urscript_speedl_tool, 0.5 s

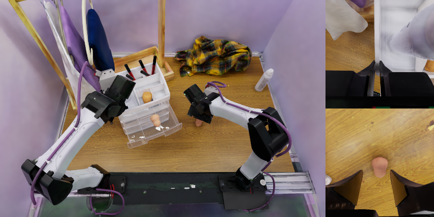R 182 899 471, 18 86 47, 92 2 -40, 59. L -190 716 422, -27 70 66, 93 0 38, 8. Camera 958, 0 87 50, 100 0 0

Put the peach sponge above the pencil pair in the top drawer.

speedl(in_tool([-0.018, 0.010, 0.042, -0.03, -0.02, -0.01]), a=5) # right
rq_move(75) # right
speedl(in_tool([0.000, 0.000, 0.000, 0.00, 0.00, 0.00]), a=5) # left
rq_move(255) # left
